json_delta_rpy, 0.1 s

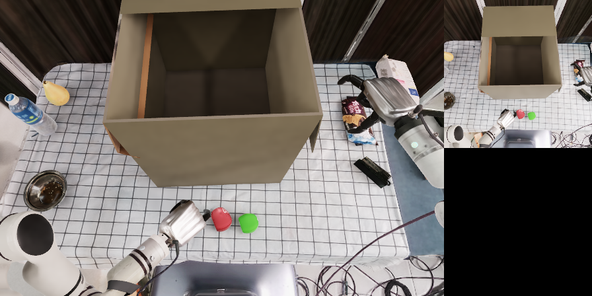R 553 -327 308, 23 57 -79, 90 19 40, 105, tips -18 63 141, -24 158 141, -27 81 82, -41 81 70, -57 80 61. L 327 75 102, 27 14 -95, 54 -84 3, 102, tips -17 61 142, -10 153 146, 9 80 89, 27 80 84, 43 78 76. Camera 207 -32 882, 40 1 -92, -2 -100 -2

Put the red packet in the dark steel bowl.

{"right": {"grip": 1.00}, "left": {"position": {"x": 0.2, "y": -3.6, "z": -0.2}, "rotation": {"roll": 0.3, "pitch": -0.3, "yaw": -0.4}, "grip": 1.00}}
